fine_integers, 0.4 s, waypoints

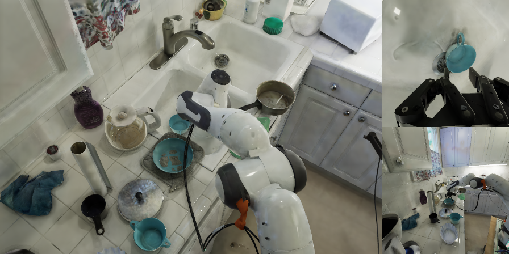R 809 -176 142, 34 13 -93, 46 84 28, 38. Camera 78 227 1215, 51 -28 -81, -48 -88 0
80897,-17614,14232,7435,27212,3122,3840

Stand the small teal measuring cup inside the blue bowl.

84251,-18470,9313,7606,26729,3241,3809
